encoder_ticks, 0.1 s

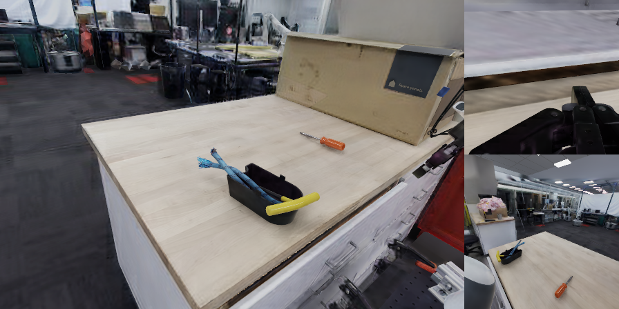R joints -26 -16 -33 -161 28 135 -85, 258 -227 57, 33 36 -87, -14 93 33, 0. Camera 104 560 393, 68 -55 -48, -59 -80 8
1750,1861,1678,219,2372,3587,1076,0

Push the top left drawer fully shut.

1817,1972,1644,235,2501,3637,968,0
